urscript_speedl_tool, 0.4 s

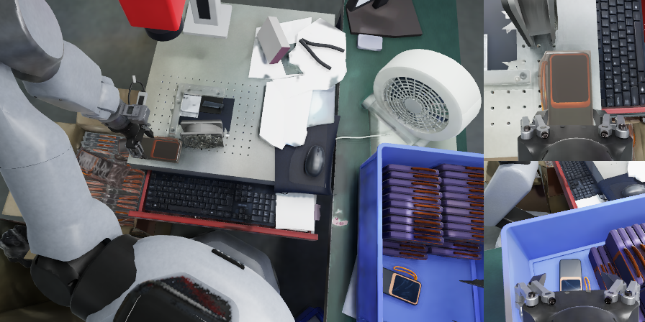R 482 747 -100, -53 82 21, 37 0 93, 86. L -290 923 321, 14 99 -9, -14 -7 -99, 68. Camera 937, 0 96 29, 100 0 0

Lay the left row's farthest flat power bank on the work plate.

speedl(in_tool([0.000, 0.000, 0.000, 0.00, 0.00, 0.00]), a=5) # right
rq_move(8) # right
speedl(in_tool([0.000, 0.000, 0.000, 0.00, 0.00, 0.00]), a=5) # left
rq_move(21) # left
